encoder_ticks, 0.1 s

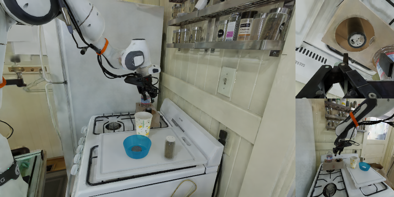R joints 5 17 12 -110 -5 142 -2, 657 192 200, 25 7 -97, -35 94 -2, 54. Camera 245 -545 504, 45 83 -33, 88 -47 4
2105,2244,2183,800,1988,3663,2025,54

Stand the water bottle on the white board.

2119,2144,2205,687,2008,3783,2051,54
